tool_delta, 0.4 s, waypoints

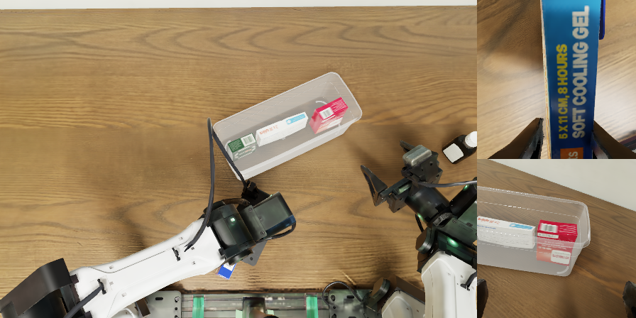R 288 740 254, -47 30 83, 85 -10 52, 88. L 5 809 111, 7 99 15, 89 1 -46, 25. Camera 900, 0 95 32, 100 0 0

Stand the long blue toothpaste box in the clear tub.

R500519498494490517496 L514499460493508503497
